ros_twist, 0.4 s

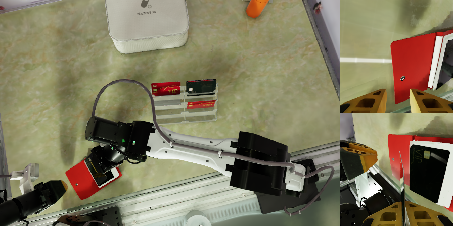R 162 217 91, -27 68 -68, 21 -65 -73, 1. L 125 355 38, 16 -52 -84, 25 -80 55, 23. Camera 144 17 808, 16 -4 -99, -23 -97 0

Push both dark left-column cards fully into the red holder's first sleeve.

right_twist: {linear: {x: -0.002, y: -0.001, z: -0.001}, angular: {x: 0.00, y: 0.00, z: 0.00}}
right_gripper: {position: 0.000}
left_twist: {linear: {x: 0.000, y: 0.000, z: 0.000}, angular: {x: 0.01, y: 0.01, z: 0.00}}
left_gripper: {position: 0.022}
